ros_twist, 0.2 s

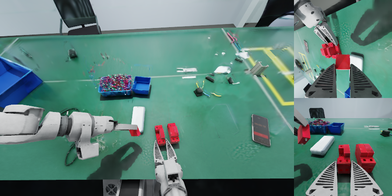R 424 -149 31, 85 15 -50, 18 -98 0, 41. L 465 -10 126, 25 -62 -74, 11 78 -61, 44. Camera 305 -114 630, 53 6 -85, 5 -100 -5

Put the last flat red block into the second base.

right_twist: {linear: {x: 0.000, y: 0.000, z: 0.000}, angular: {x: 0.00, y: 0.00, z: 0.00}}
right_gripper: {position: 0.000}
left_twist: {linear: {x: -0.004, y: 0.000, z: -0.003}, angular: {x: 0.39, y: -1.02, z: -1.26}}
left_gripper: {position: 0.034}
